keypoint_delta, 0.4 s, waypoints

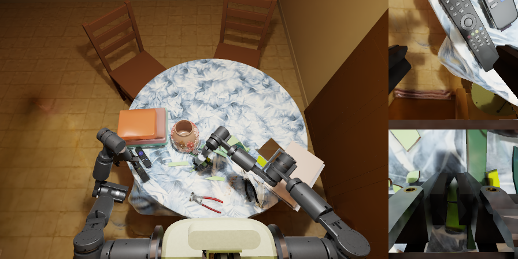R -1 1215 411, -18 98 12, 53 0 85, 9. L -377 1115 358, -2 100 -4, 100 2 5, 78. Camera 1236, -2 89 45, 100 2 0

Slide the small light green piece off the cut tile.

R495500494505500505500500497 L500500500
